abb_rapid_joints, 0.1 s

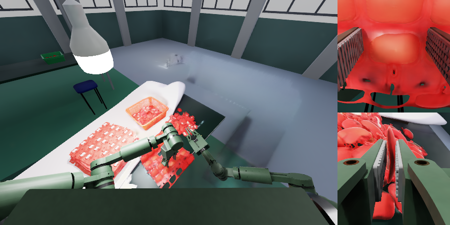R joints 129 -69 -8 75 -51 -52 -92, 633 -156 77, 92 28 -27, 39 -77 50, 8. L joints -119 -123 152 -55 -16 94 -114, 410 -23 19, -6 -6 -100, 72 -69 0, 60. Torso joints 245. Base. Camera 108 0 781, 71 -1 -70, -1 -100 1
T_ROB_R: MoveAbsJ [129.3,-69.4,-7.7,74.6,-51.0,-51.7,-92.2], vmax, fine, tool0;
T_ROB_R: g_MoveTo 8.4;
T_ROB_L: MoveAbsJ [-118.6,-122.7,152.1,-54.9,-16.0,93.8,-114.0], vmax, fine, tool0;
T_ROB_L: g_MoveTo 60.2;
Set_torso [245.0];
Set_base [0.0,0.0,0.0];

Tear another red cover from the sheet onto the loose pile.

T_ROB_R: MoveAbsJ [132.1,-76.8,-4.5,65.8,-42.6,-49.4,-88.7], vmax, fine, tool0;
T_ROB_R: g_MoveTo 4.5;
T_ROB_L: g_MoveTo 56.5;
